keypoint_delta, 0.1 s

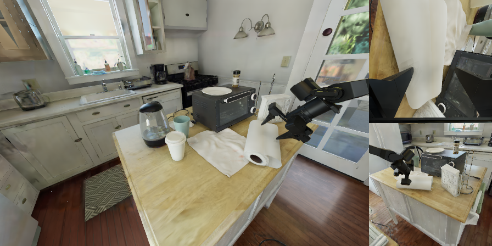R 365 320 471, -52 77 37, -67 -63 39, 86. Camera 419, -3 48 88, 100 7 0

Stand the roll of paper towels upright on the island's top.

R498505501
